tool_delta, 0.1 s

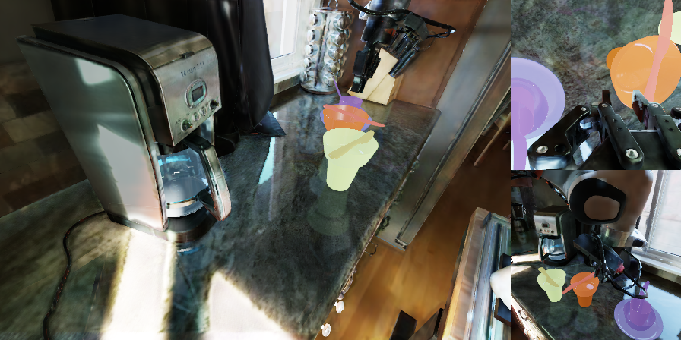R 293 236 695, -19 96 -19, -64 -27 -72, 27. Camera 420, 1 61 79, 100 -1 0

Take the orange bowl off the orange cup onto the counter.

R498498501500502500501
